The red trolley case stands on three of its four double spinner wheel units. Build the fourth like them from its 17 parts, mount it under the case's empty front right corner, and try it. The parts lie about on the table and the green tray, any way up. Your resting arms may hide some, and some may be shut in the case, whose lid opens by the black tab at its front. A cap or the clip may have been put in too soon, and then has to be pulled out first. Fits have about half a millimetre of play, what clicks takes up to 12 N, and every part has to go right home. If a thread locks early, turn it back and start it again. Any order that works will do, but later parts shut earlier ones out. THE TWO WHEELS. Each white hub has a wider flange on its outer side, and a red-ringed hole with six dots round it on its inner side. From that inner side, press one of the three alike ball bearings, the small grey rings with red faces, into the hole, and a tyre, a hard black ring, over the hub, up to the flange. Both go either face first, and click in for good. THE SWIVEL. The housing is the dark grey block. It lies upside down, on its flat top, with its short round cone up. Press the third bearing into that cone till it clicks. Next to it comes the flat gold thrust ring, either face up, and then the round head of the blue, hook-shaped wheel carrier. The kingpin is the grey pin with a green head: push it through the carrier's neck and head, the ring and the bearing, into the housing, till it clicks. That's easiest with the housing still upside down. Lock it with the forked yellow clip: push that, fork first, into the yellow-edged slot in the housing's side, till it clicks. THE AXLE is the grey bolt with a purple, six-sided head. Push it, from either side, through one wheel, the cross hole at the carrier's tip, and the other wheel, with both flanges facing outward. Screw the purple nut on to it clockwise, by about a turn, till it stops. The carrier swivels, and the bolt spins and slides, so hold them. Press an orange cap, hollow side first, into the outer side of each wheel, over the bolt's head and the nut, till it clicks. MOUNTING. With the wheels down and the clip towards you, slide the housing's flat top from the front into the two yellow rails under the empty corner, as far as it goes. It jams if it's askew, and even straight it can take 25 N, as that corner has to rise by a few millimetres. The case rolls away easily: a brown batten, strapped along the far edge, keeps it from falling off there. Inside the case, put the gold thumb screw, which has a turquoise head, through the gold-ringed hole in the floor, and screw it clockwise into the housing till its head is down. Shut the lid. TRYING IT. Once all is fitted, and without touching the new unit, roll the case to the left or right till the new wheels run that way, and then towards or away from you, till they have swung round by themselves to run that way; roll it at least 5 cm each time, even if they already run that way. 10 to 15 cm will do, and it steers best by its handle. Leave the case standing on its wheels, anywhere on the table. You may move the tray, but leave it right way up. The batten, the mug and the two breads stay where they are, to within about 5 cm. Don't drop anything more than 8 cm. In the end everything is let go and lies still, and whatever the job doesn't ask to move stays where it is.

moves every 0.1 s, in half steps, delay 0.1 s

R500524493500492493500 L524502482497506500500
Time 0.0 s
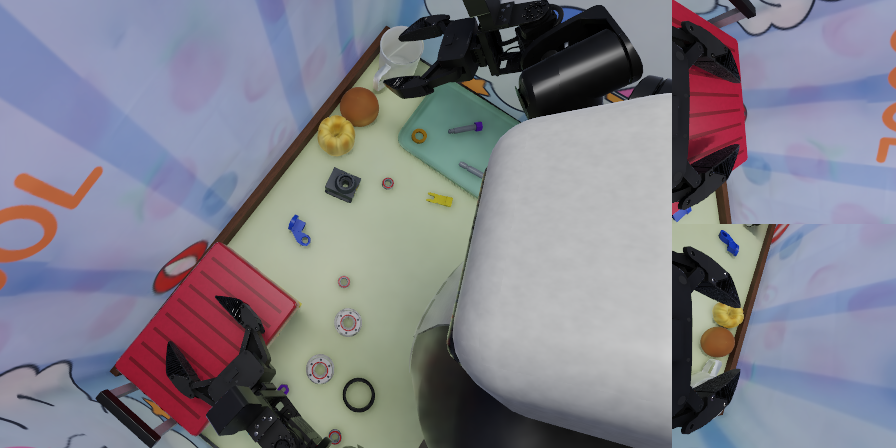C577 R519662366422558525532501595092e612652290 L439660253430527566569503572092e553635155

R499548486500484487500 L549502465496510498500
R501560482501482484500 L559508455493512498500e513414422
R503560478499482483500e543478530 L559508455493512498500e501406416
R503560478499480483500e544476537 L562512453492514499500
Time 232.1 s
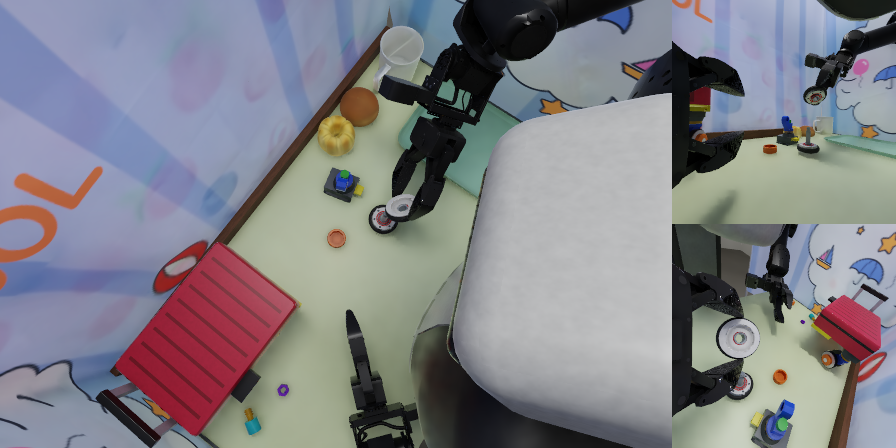C577 R528676299463563432471562573067e619588357 L505690254476500597507600502055e529625135

R570524512515504506490 L499502506509500478500
R572528502515508506490 L500504507509502478500
R560530509522514516490 L499504508511502469500
R560526499514508505490 L499502506507500480500
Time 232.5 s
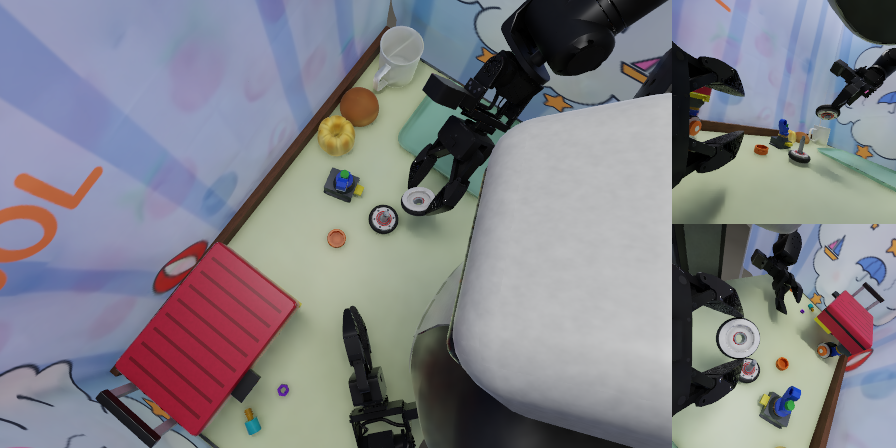C577 R538680302453567443470548582067e619569357 L505690255476497597524597509055e527626136

R557526499512510506490 L499504506507500480500
R556528510522514516490 L500504510511500469500
R557528502514510505490 L499504508507502480500
R554528501513510507490 L500504510507502480500
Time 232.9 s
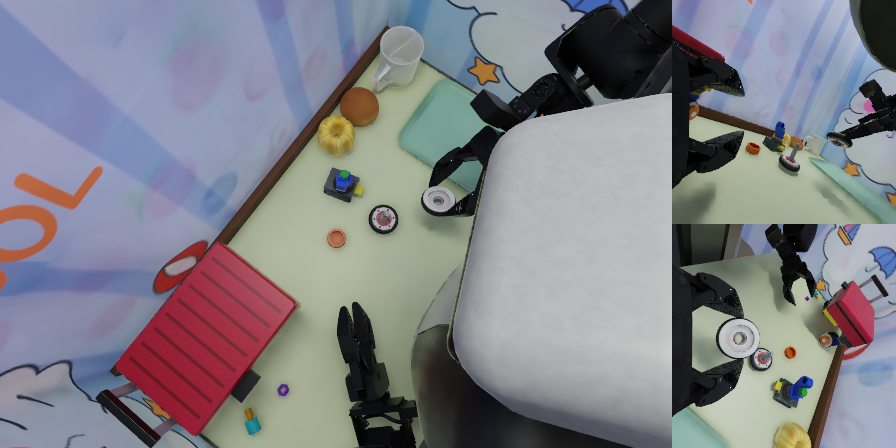C577 R548685304443570456473535590067e620565356 L505690256476495597540590514055e525629138

R554530511523514517490 L500506513511500469500
R556528500512510506490 L499504508509500478500
R554526501512510506490 L500506513507502480500
R553528513523514517490 L501506517510502470500
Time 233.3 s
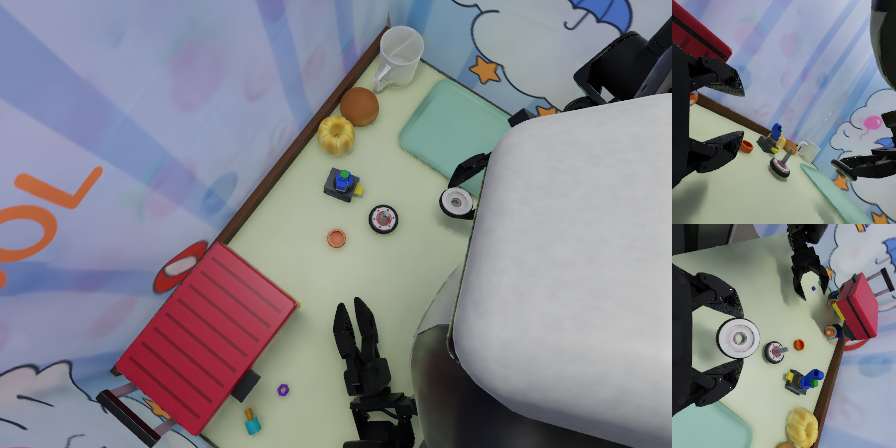C577 R557690306432568472478518596067e623571355 L505691259475493597557580520055e524632141

R553528500513510507490 L500504513507500480500
R551528501513510507490 L501506517506502478500
R553528513523514517490 L499508526507502467500
R550528499514508509490 L497504520506502478500
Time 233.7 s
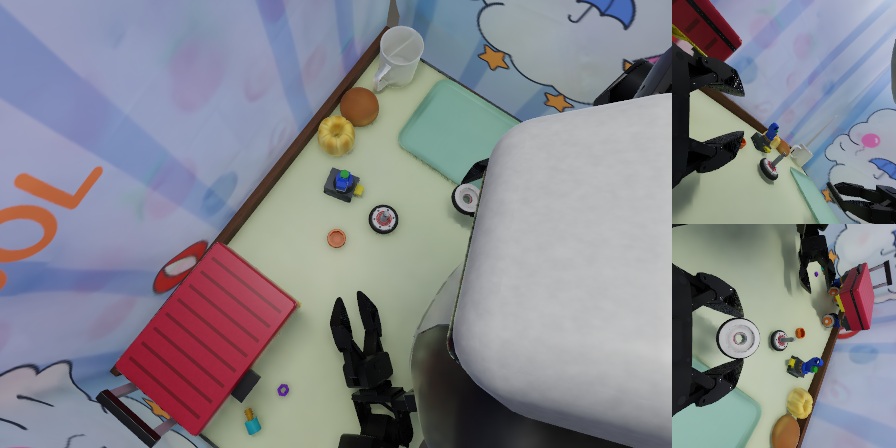C577 R567695309423563489486501599067e626580354 L504692263475493597572565523055e523636144

R524514495 L502508532506502478500
L501512547504504466500
L500512566503506468500
L499512571499506473500
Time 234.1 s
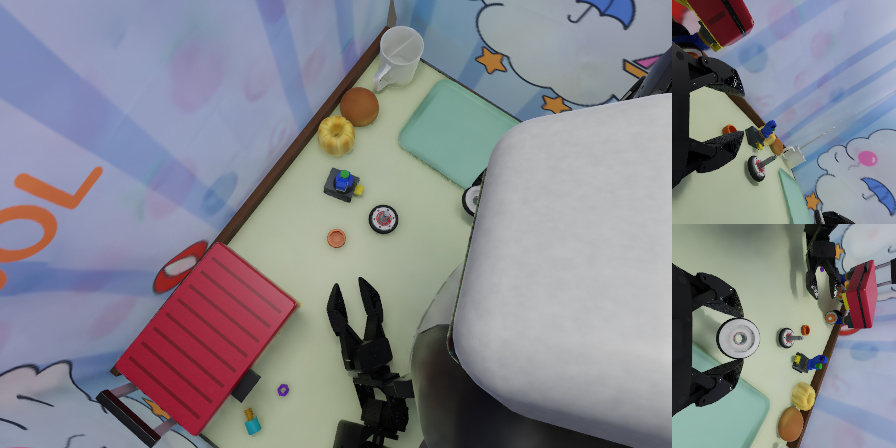C577 R570697308423563490487500599067e628585353 L505694269476495597583551523055e523640149

L498510570499506476500
L500510568501506474500e491526537
L499512571501506474500
L502512572499508476500
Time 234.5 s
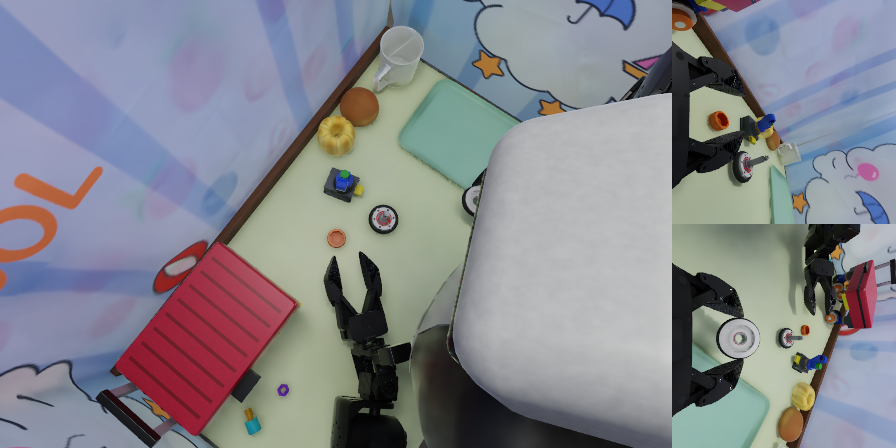C577 R570697308423563490487500599067e628585353 L504698285480501598593533518055e522646157

L499510571499508476500
L496512571499506476500
L498510567499506478500
L500504543499504486500
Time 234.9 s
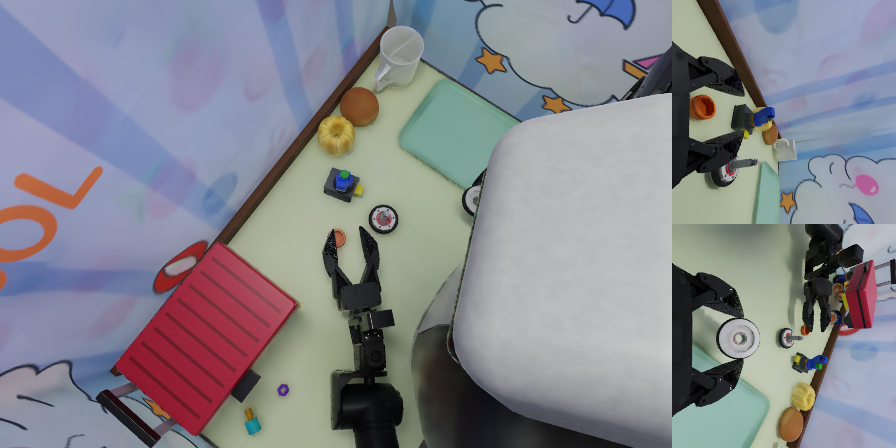C577 R570697308423563490487500599067e628585353 L504701299486506599598516513055e521651165

L498502534501502489500
L500508533500504487500
L500506533499504488500
L498504527498502491500
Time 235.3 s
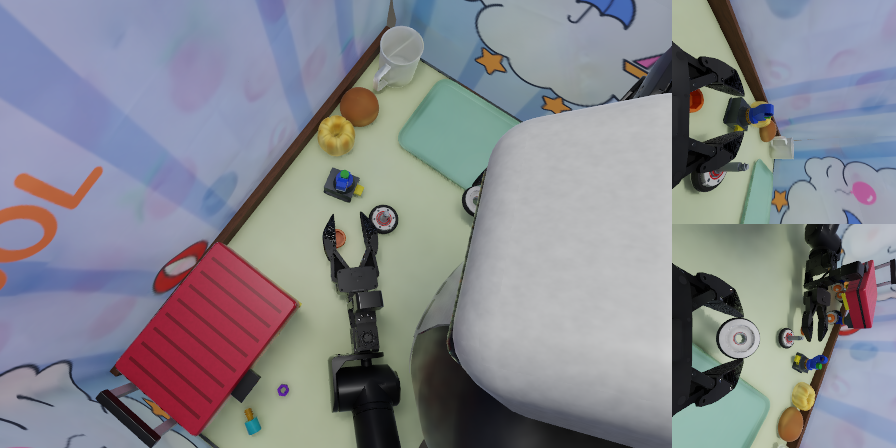C577 R570697308423563490487500599067e628585353 L504702305489507599599508511055e521653171

L500502523500502493500
L499502518501502494500
L500502513501502494500
L500502513
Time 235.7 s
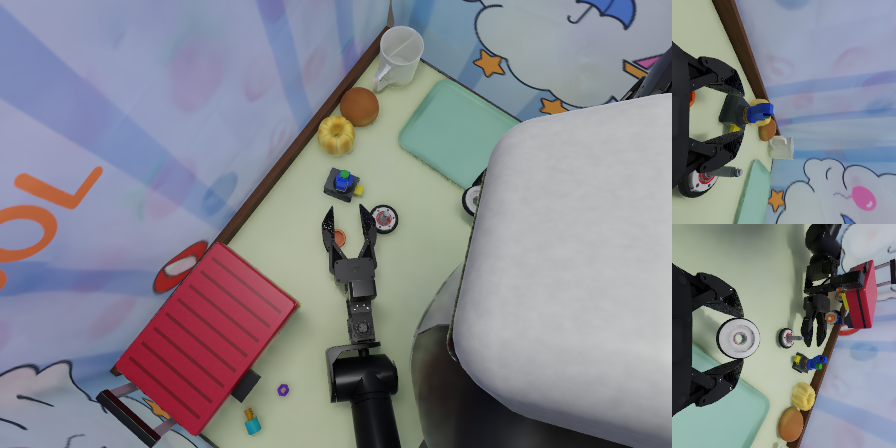C577 R570697308423563490487500599067e628585353 L504702309490508599600504509055e520654173

L500502513499500496500
L500502513
L501500512499502496500
L500500507
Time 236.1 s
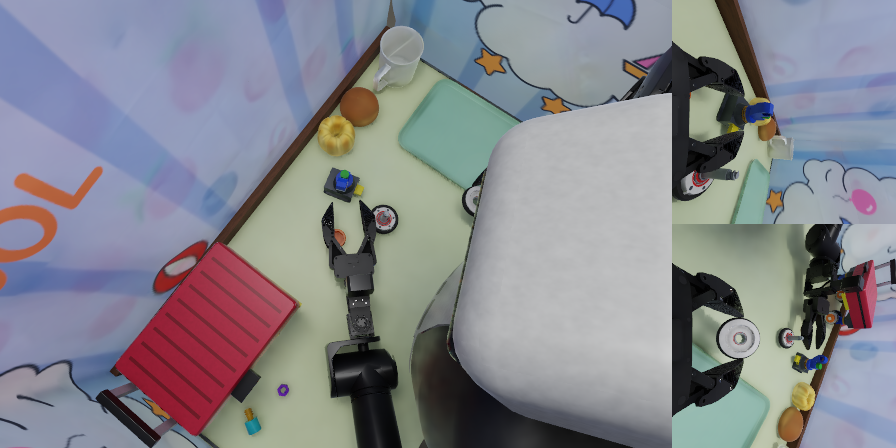C577 R570697308423563490487500599067e628585353 L504703311491509599600501509055e520655175

hold
hold
hold
hold
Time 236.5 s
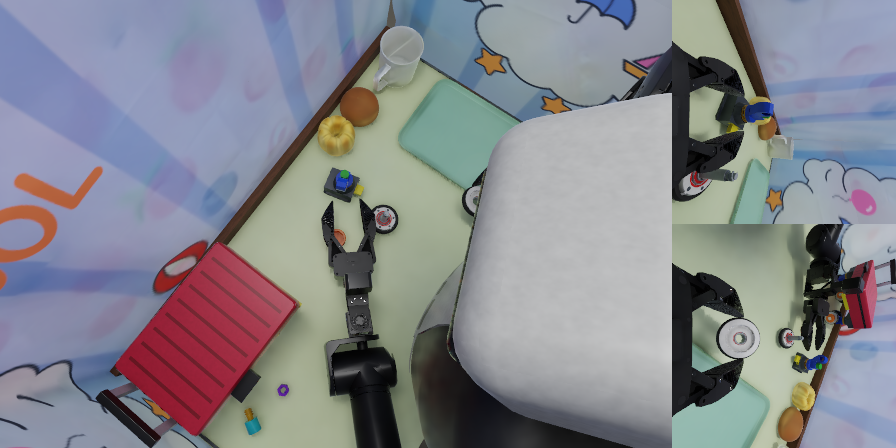C577 R570697308423563490487500599067e628585353 L504703312492509599600501508055e520655175

hold
hold
hold
hold
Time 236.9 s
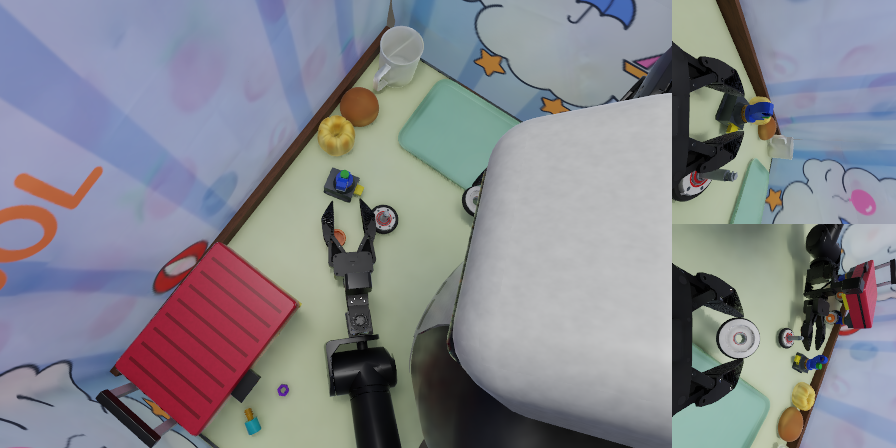C577 R570697308423563490487500599067e628585353 L504703312492509599600500508055e520655177

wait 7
L497506520
L496512534
L497510532
L499508526
L500506523
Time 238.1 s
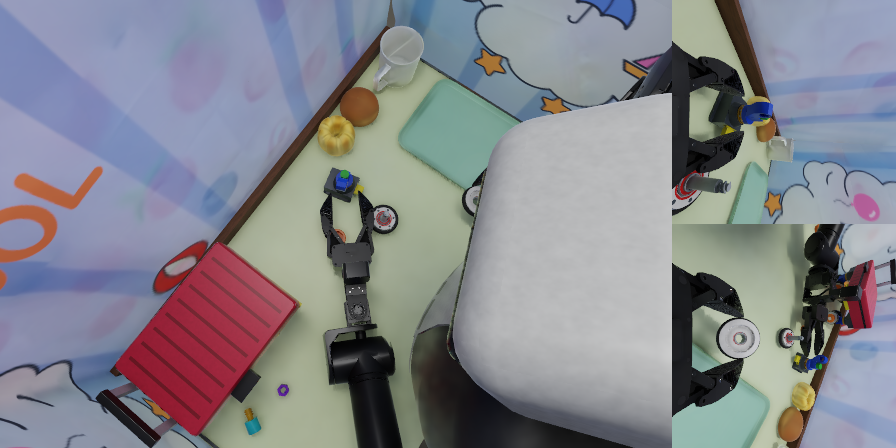C577 R570697308423563490487500599067e628585353 L503704317491509599600500509055e519656181

L499504521e477504520
L499506516e474502515
L501506512
L501508512
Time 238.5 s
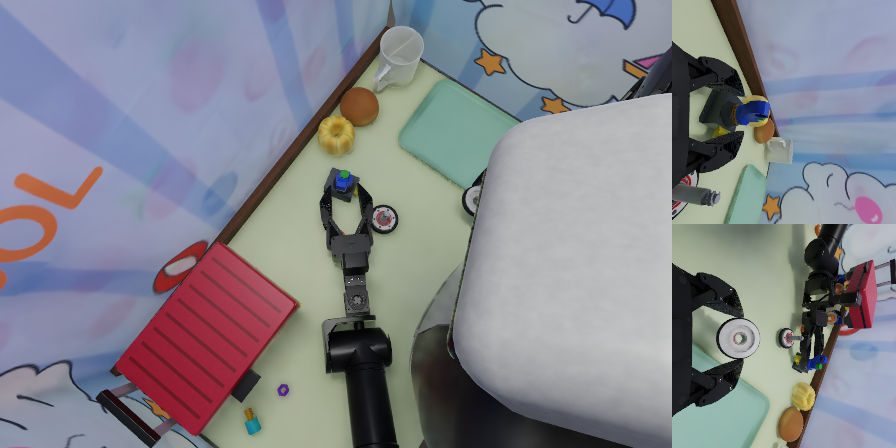C577 R570697308423563490487500599067e628585353 L503704321492508599600500508055e517657185

L498506514
L498504514
L499504508e480500510
L500504503500500500468e481500505
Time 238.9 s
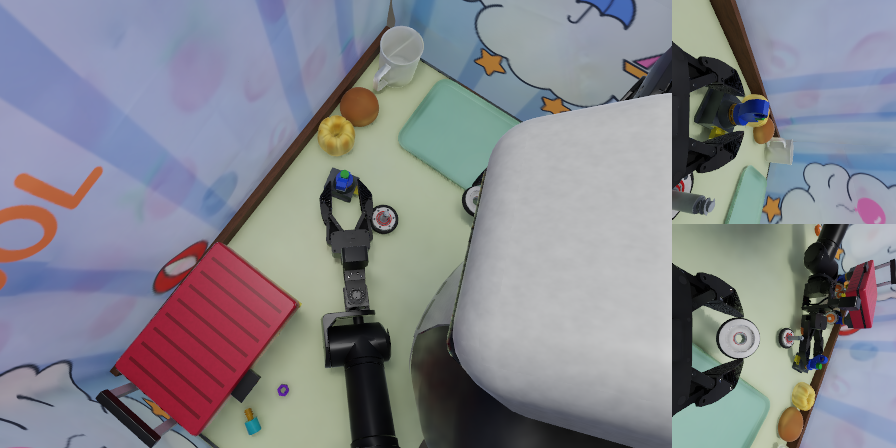C577 R570697308423563490487500599067e628585353 L503705324491508599600500509055e516657187

L502504499498502501468
L500506497500500500475
L499504498500500500486
L499504498498500501486
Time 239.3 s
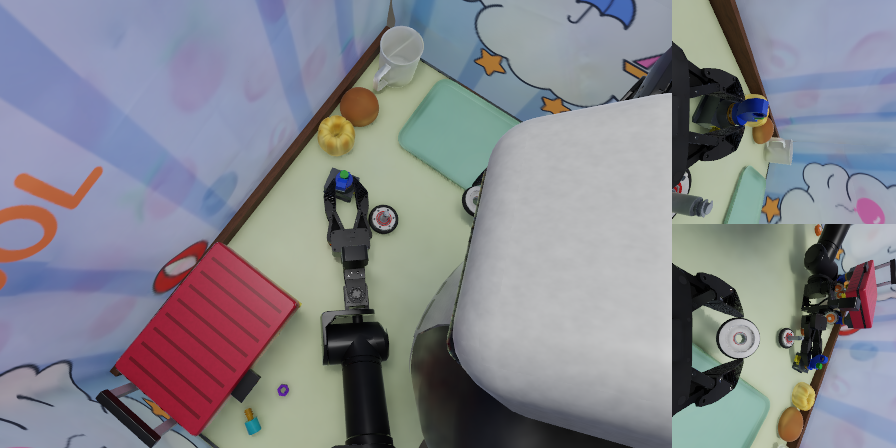C577 R570697308423563490487500599067e628585353 L503705324492508599600500508037e514657187

L499504498497500500486
L500504497
L500504497
L500504497
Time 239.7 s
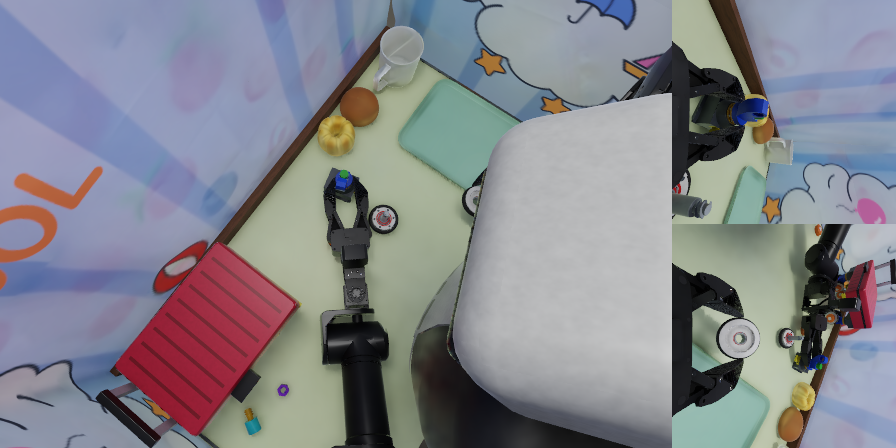C577 R570697308423563490487500599067e628585353 L503705324492508599600500508037e514657186

L500504497
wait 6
L500472497500498497490
L500440497500498493490
L505418496504494479490
L507402500510490467490
L515418496508492461490
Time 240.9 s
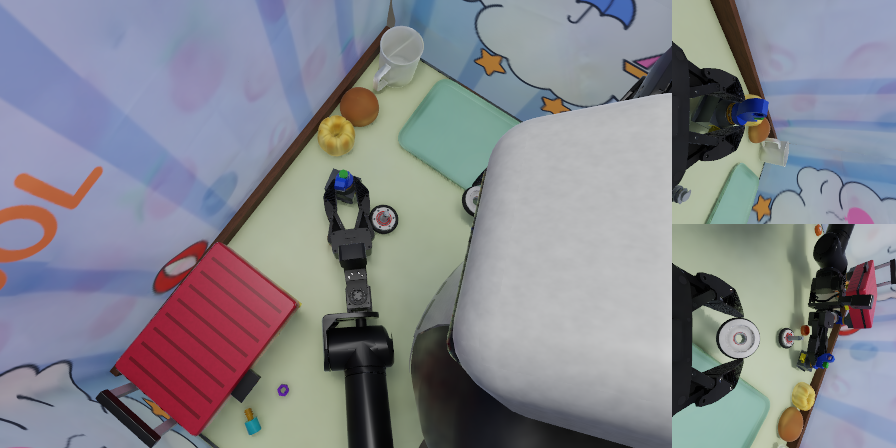C577 R570697308423563490487500599067e628585353 L504696322489513599598485513037e515656179

L516430495506496462490
L517442499505500464490
L520450500505502464490
L521456501504504462490
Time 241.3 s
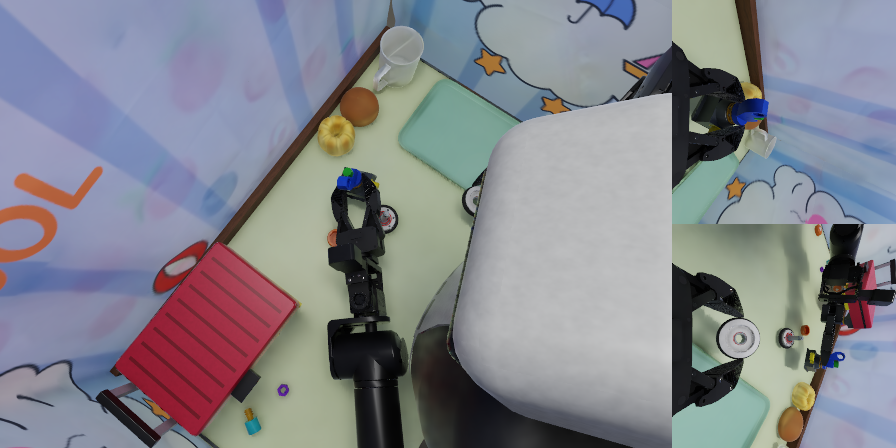C577 R570697308423563490487500599067e628585353 L508690320491516598591462514037e518654174

L521462501504506462490
L520464503505506464490
L520468503503506465490
L521470501503508465490
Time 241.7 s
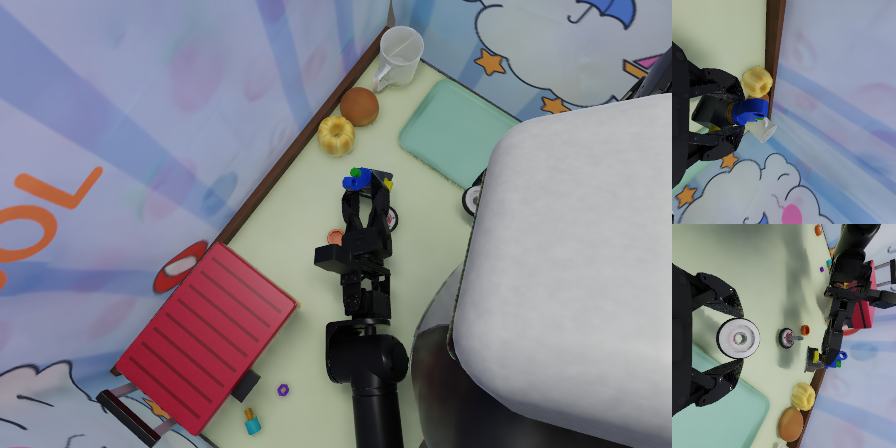C577 R570697308423563490487500599067e628585353 L515686319502519598575435511037e519653171

L520470503503506465490
L518474501502504463490
L521474501501504462490
L523474500499504463490
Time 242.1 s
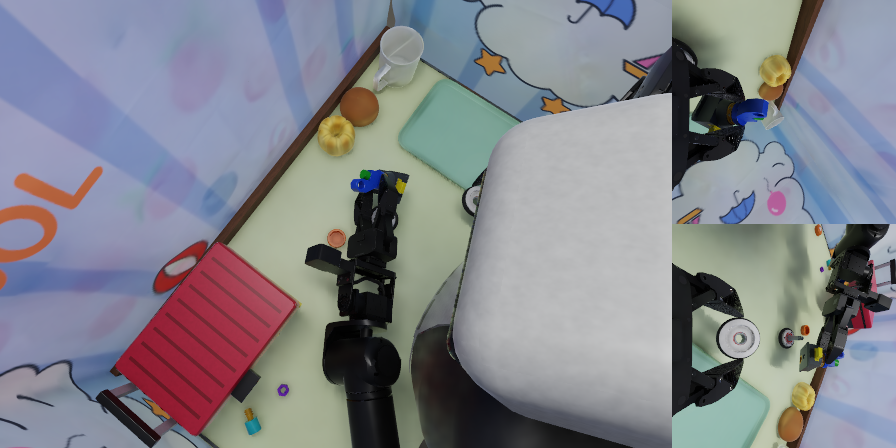C577 R570697308423563490487500599067e628585353 L521685317513519597555417509037e519653170

L523476497498502464490
L525484493495498464490
L528488491492498463490
L535494486487496467490
